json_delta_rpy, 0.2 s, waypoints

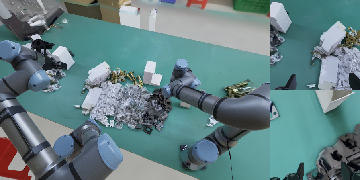R 461 -278 92, 3 -2 -100, -84 54 -4, 66. L 376 428 439, 49 -2 -87, -3 -100 1, 88. Camera -142 -27 1057, 53 3 -85, 3 -100 -2

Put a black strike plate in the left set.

{"right": {"position": {"x": -105.2, "y": 35.6, "z": -3.0}, "rotation": {"roll": 0.0, "pitch": 0.0, "yaw": -14.0}}}
